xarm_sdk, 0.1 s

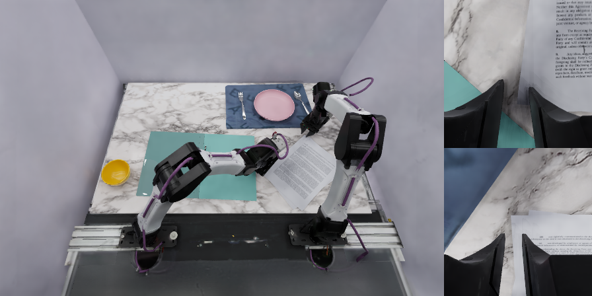R 431 -349 36, 17 -17 -97, -76 -65 -2, 21. L 281 -139 18, 44 -53 -73, -76 -65 0, 30. Camera -108 44 852, 49 -1 -87, -1 -100 0
right.set_servo_cartesian([431.4, -348.9, 36.4, -178.8, -14.1, -49.7])
right.set_gripper_position(221)
left.set_servo_cartesian([280.9, -139.1, 18.4, 179.6, -43.5, -49.3])
left.set_gripper_position(305)

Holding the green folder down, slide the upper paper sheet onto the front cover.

right.set_servo_cartesian([431.6, -348.9, 35.6, -178.7, -14.1, -49.4])
right.set_gripper_position(226)
left.set_servo_cartesian([279.9, -136.1, 14.5, 180.2, -42.4, -49.3])
left.set_gripper_position(309)
